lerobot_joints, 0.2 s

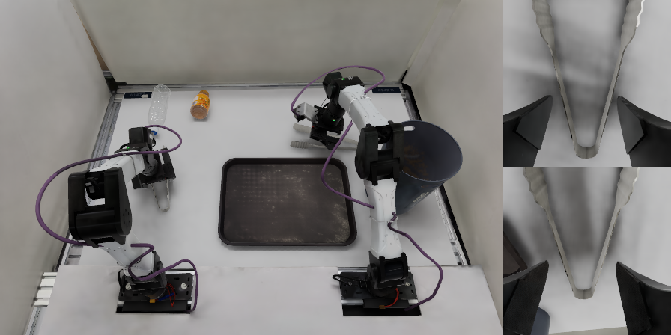R joints 10 142 127 -70 -10 -70, 484 -231 39, 7 18 -98, 98 -18 3, 78. L joints 6 96 53 -23 -4 -11, 330 346 25, 39 12 -91, 31 -95 1, 79. Camera -179 21 945, 52 2 -86, 0 -100 -2
{"right_j1.pos": 9.6, "right_j2.pos": 141.9, "right_j3.pos": 127.5, "right_j4.pos": -70.1, "right_j5.pos": -10.0, "right_j6.pos": -69.9, "right_grip.pos": 91, "left_j1.pos": 6.2, "left_j2.pos": 96.3, "left_j3.pos": 52.6, "left_j4.pos": -22.7, "left_j5.pos": -4.5, "left_j6.pos": -10.8, "left_grip.pos": 91}

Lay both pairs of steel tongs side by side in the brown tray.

{"right_j1.pos": 9.4, "right_j2.pos": 144.7, "right_j3.pos": 128.0, "right_j4.pos": -70.0, "right_j5.pos": -11.3, "right_j6.pos": -70.5, "right_grip.pos": 90, "left_j1.pos": 6.3, "left_j2.pos": 96.9, "left_j3.pos": 52.1, "left_j4.pos": -21.4, "left_j5.pos": -4.6, "left_j6.pos": -11.1, "left_grip.pos": 90}
